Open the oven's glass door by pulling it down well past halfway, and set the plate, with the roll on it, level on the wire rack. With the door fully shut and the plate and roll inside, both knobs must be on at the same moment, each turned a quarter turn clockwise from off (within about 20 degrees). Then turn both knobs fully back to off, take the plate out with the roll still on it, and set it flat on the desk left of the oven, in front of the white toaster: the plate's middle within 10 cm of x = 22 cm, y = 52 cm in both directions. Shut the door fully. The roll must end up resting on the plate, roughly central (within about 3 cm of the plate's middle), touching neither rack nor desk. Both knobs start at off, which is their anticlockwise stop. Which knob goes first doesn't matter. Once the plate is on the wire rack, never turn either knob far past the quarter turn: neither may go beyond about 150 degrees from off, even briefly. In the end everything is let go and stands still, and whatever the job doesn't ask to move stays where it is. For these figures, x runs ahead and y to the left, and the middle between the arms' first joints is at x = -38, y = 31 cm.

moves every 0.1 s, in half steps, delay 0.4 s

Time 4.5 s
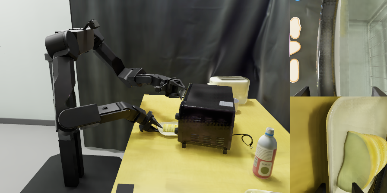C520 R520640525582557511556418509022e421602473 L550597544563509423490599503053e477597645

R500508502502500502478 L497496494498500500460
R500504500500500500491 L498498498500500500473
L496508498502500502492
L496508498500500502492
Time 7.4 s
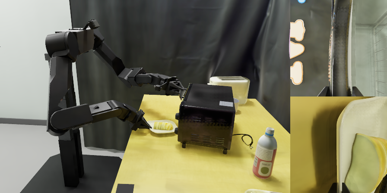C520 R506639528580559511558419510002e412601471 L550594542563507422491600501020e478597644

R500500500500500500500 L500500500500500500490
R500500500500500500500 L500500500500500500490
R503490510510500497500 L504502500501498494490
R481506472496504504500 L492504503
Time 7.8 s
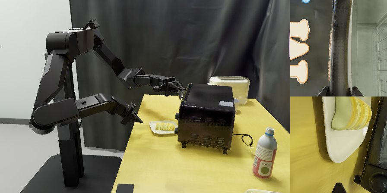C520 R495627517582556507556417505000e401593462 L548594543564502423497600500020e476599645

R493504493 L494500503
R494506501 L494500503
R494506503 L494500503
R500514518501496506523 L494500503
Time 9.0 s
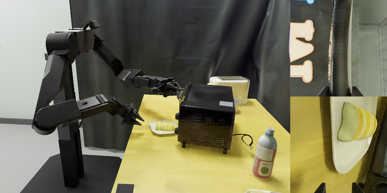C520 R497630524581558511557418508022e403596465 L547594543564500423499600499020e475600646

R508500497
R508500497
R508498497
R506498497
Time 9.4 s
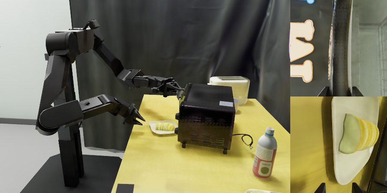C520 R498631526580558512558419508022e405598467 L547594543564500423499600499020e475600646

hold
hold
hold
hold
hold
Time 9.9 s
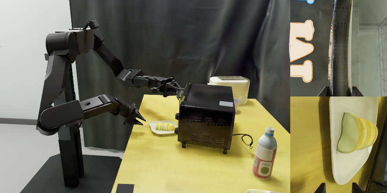C520 R499631526581558512558419508022e406598467 L547595543564500423499600499020e475600646

R511512505500498498500
R523524510
R527536511
R531536511500500500500
R525530506
R518522502
R516516500
R518514502
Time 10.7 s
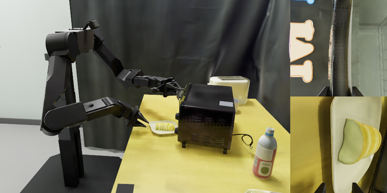C520 R503635528581557512556418509022e409600469 L547595543564500423499600499020e475600646

R518514502
R516514502
R514512501
R510514501
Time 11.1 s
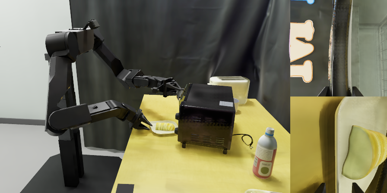C520 R508639529581557512556418509022e412602471 L547595543564500423499600499020e475600646

R504514500
R500514498
R496514498
R496514498
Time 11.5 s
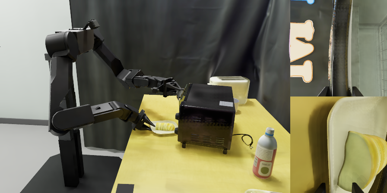C520 R511640529582556512555417509022e415603473 L547595543564500423499600499020e475600646

R496514498
R496514498
R496514498498500502478
R496514498498500502478
R496504498500500502491
hold
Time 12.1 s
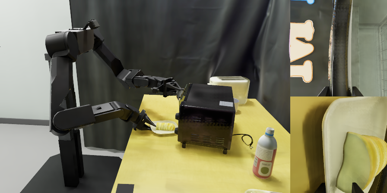C520 R512640529582556512555417509022e415603473 L547595543564500423499600499020e475600646

hold
hold
hold
R500496500
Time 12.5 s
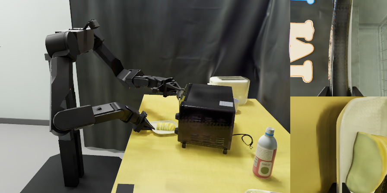C520 R512642529582557511556418510004e415603474 L547595543564500423499600499020e475600646

R500496500
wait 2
R494490503
R488480505
R481470510
R477466508
R479466506
R488464505503500494497
R496472504503500494497
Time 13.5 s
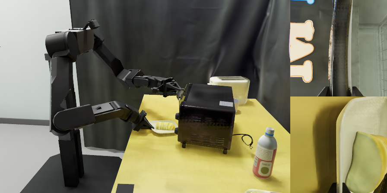C520 R510641530581558511557419511004e415603473 L547595543564500423499600499020e475600646

R498484502
R500488498
R500490498
R500490498
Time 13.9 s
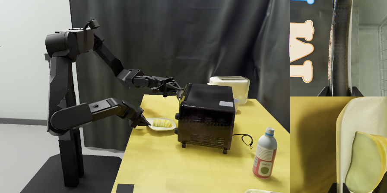C520 R507637531581558512557419511004e413603472 L547595543564500423499600499020e475600646

R500492500
R500494500
hold
hold
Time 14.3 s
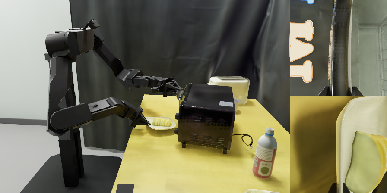C520 R506637531581557512556418510004e413603472 L547595543564500423499600499020e475600646

hold
hold
R489494491
R480486482500502500497
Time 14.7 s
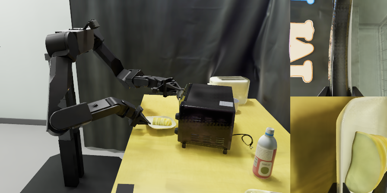C520 R506636531581557512556418510004e412602472 L547595543564500423499600499020e475600646

R462474464498506500497
R451464457500506500497
R448458441500506498497 L490504501
R453456428500508498497 L480508504502502500490
R465458413498510498497 L461514508499502494490
R474462404498510498497 L449520513497502486490
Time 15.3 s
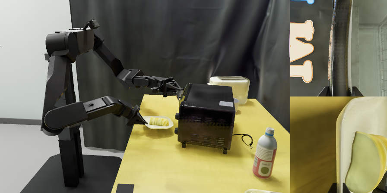C520 R501633526581558510557418508004e407599468 L547595543564500423499600499020e475600646

R480468399498510498497 L435532517494502482490
R480472398496510500497 L430542519496500482490
R483478413496508502497 L430554519497500490490
R488482423494508501497 L433562517
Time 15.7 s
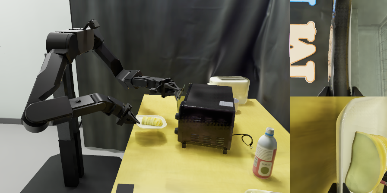C520 R492625511582557505557418503004e396587458 L543595544564497423503600498020e472602648

R493492446498506500497 L439570516
R494502460 L441578516
R497506474 L443564516505502508514
R500508480496504502497 L445546514505502510507
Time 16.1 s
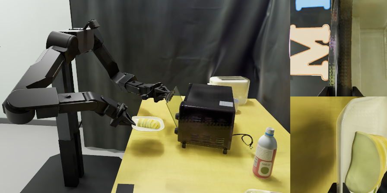C520 R488618494582557501557418501004e388572450 L531601548563486424516599494020e464608652

R503508488 L461526510505502514538
R503508490 L487490507501500512533
R501508492 L502488502502498518520
R501508492 L510500499503498528500
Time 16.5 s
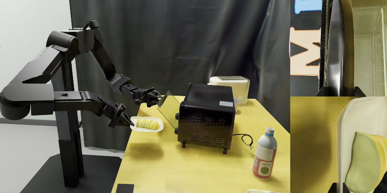C520 R487617489583556500556417500004e386566448 L521611550563488423513599495026e456611656

R501506494 L514514499505500530500
R502504496 L522514500505498530500
L526516499505496530500
L524516498505496528500
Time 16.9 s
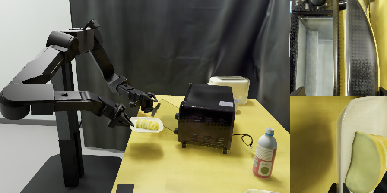C520 R487617489582557500557418501004e386566448 L516621550562506422494600503061e453612658

L516508494502496522500
L508500497499496514500
L489490511497496506500
L474484523
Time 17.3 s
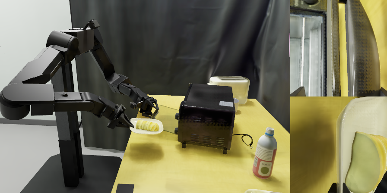C520 R487618488582558499558418500004e386566448 L515631551557530423467594512061e454612658

L466482542496500498489
L470490561498498498489
L505486588498496496494
L526480598
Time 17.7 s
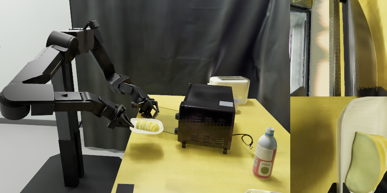C520 R487618488582557499557418500004e386566448 L514634552554537425458590513061e454612659

L542482598500494496500
L537486585500494496500
L521484548
L513488529
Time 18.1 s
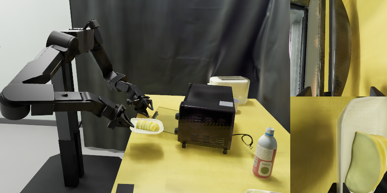C520 R487618488582557499557418500004e386566448 L508634564553537423457589513050e448610669

L509486511
L509486507
L509486507
L511486507
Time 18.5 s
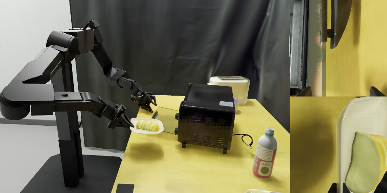C520 R487618488582557499557418500004e386566448 L513634578555537425457589513050e447605679

L509486507
L509486507
L506490503
L504494502
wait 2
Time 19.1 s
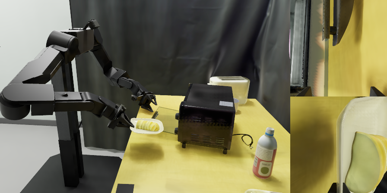C520 R487618488582557499557418500004e386566448 L514633579555536425458590512050e446605680

hold
hold
hold
R504500518500502500497
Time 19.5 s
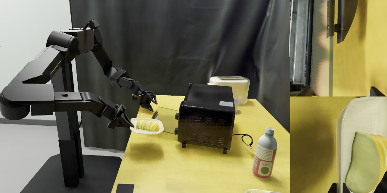C520 R487618488582557499557418500004e386567449 L514632579555536425458590512050e446605680

R510498535
R521494574504504498497
R522492604506504497497
R529486630509500493497
R527484630508500495497
R529484628508502495497
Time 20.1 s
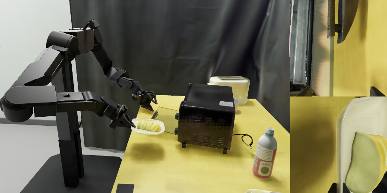C520 R489619489581558493558419501004e389572451 L514632579555535425458590511050e446605680

R531484630508502495497
R533488627506502495497
R536488623506502495497
R553494603504504498497
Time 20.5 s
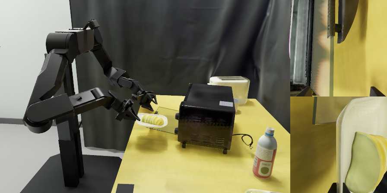C520 R494619509581558489558419497004e400592462 L514632579555535425458590511050e446605680

R567498588502506500497
R584500558500506500497
R592502539502506500497
R595506509498506500497
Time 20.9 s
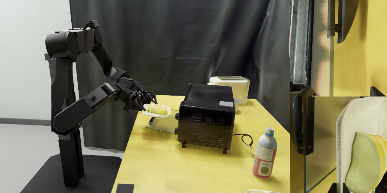C520 R501617532582557487556418493004e416608480 L514632579555535425458590511050e446605680

R594510497498504502497
R595506481498506502497
R596506478498506502497e560478516
R596506478
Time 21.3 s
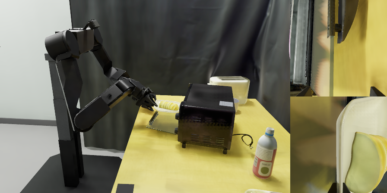C520 R518616543581556485555417490004e432612493 L514632579555535425458590511050e446605680

R596506476500506500497
R594504473498508500497
R590508477498506502497
R571510485
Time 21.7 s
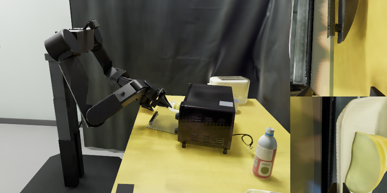C520 R537617541581557484556418490004e445607496 L514632579555535425458590511050e446605680

R551512487
R526524495
R510526503
R503526506
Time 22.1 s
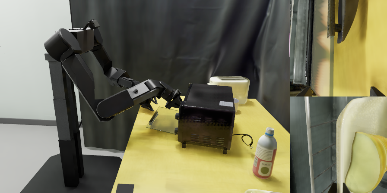C520 R556616536581556481554417487004e456601498 L514632579555535425458590511050e446605680

R499522508
R497518508
R495512509
R493510509
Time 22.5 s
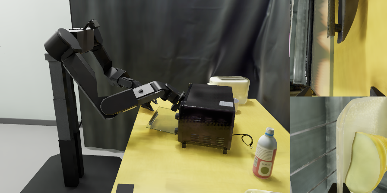C520 R561620533580556480555417486004e459598499 L514632579555535425458590511050e446605680

R495508509
R495510509
R495510509
R495506509
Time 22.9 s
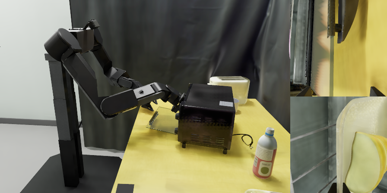C520 R562621533580556480555417487004e460598500 L514632579555535425458590511050e446605680

R496506504
R496506502
R496506500
R496506502
R496506500
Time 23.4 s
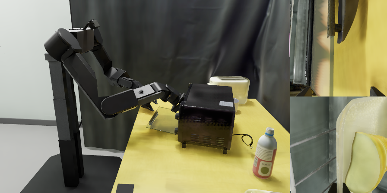C520 R562621534580556480555417487004e460598500 L514632579555535425458590511050e446605680

R496506500
R498504500
R498504500
R498504500
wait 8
R500500502500500500519
R500502500500500500519
R500498500500500500515
R500506498498500502505
R500508498
R500508498
R498508498
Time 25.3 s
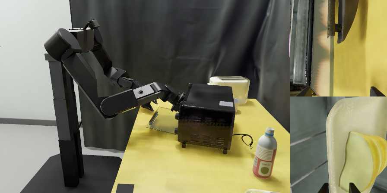C520 R561620534581555480554417487018e459598500 L514632579555535425458590511050e446605680

R484498502
R472488505
R456478506502500498540
R450468503503500494540
R421466494501498488531
R396466484498498482512
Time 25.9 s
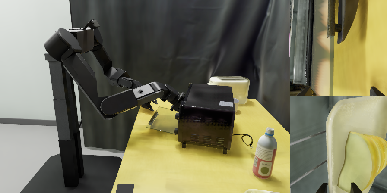C520 R560620535580556479555417488020e458599500 L514632579555535425458590511050e446605680

R384466465498496476505
R389458453497496472500
R412452420497494468500 L515502486
R430454402501492466500 L532502475
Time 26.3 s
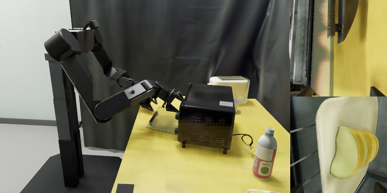C520 R547616537583552479551415489062e450604496 L514632579555535425458590511050e446605680

R445470375497496470500 L550504461
R453478368497494474500 L563502447
R459480367497496474500 L548478459500500496500
R458482365495498474500 L534452475499500494500
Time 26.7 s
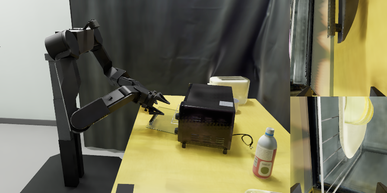C520 R526613528591538485537408490064e427606482 L515632579556536425458590512050e447605679

R466492379496498480500 L520430484497502488500
R473498386495500486500 L516410482494502482500
R486492419497502488500 L526392479492502477500
R494492444497504492500 L534390481489502475500
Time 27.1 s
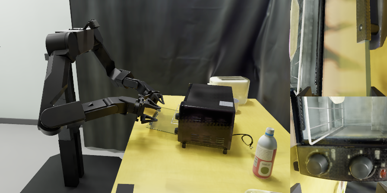C520 R515611506598520493519402489064e405596465 L525629573556535425459591511050e455605672

R503488472 L548398481491500475500
R506486479 L560400478492500477500
R521480494497506494500 L576408472492500477500
R537480504497512492500 L587418469492500479500
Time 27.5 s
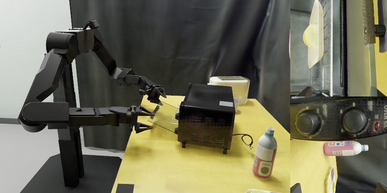C520 R509612490599511495511401491064e394588459 L528617570558529424467594510050e459603672

R569472529498518484500 L589446469492498485500
R590470551500522480500 L590464471495496486500
R588474552500520482500 L574486477497496492500
R576476541501518486500 L559498482499498494500
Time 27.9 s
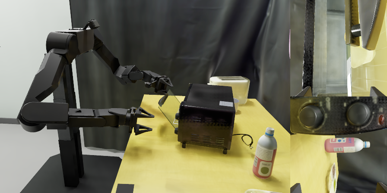C520 R510613488599512492511401492064e395590460 L539600567561516422482598506050e466599669

R554480519499512490500 L543508486
R537478510499506492500 L539512484502498500500
R520480496497504494500 L522506484
R517476490497504494500 L511504485
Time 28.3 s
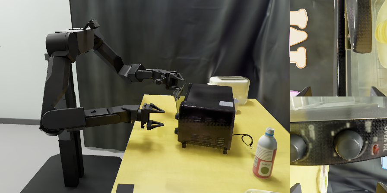C520 R523611497597503478501400492064e407602471 L553592563562506422492600502050e475595661

R516476494499502492500 L486504481500500504500
R516474494499500492500 L469506473501500506500
R513476493499502494500 L440504458501504510500
R513474493497502494500 L414500446501506514500
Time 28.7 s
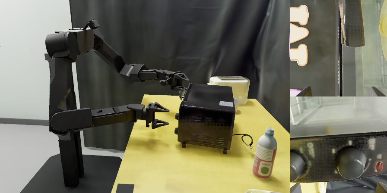C520 R527611500596502474500400492064e412606476 L559592563563505423493600502050e477593658

R510480495 L408498443499506512500
R504490496 L410494441499508510500
R502496496 L433496450499508508500
R502496498 L454494462498508502500
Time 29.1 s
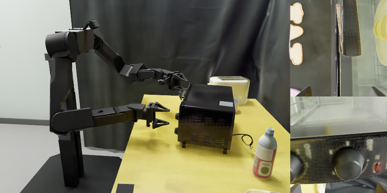C520 R528610500596501473498400492064e413606476 L554593561565511425488599504050e476594658

L476500476
L482504480
L484508481
L484506481
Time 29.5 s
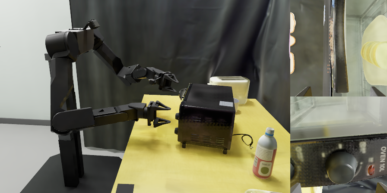C520 R529609500596499473497400492064e414606476 L542592555563516424482598506050e474598657

L484506481
L486506481
L488504485
L495502492
hold
